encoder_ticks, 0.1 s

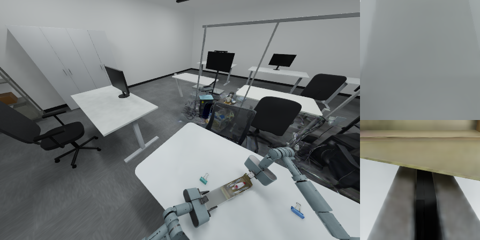R joints 143 -53 -105 -82 41 105 -103, 513 -488 35, 1 0 -100, 93 36 0, 0. L joints -100 -103 150 -89 2 38 19, 395 -189 25, 29 -78 -55, -94 -35 0, 75. Base. Camera 212 1 797, 79 0 -62, 0 -100 0
3681,1443,853,1111,2509,3241,871,0,914,880,3750,1036,2068,2477,2267,75,0,0,2048

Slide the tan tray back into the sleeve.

3676,1437,851,1099,2507,3246,881,0,914,880,3750,1036,2068,2477,2267,34,0,0,2048
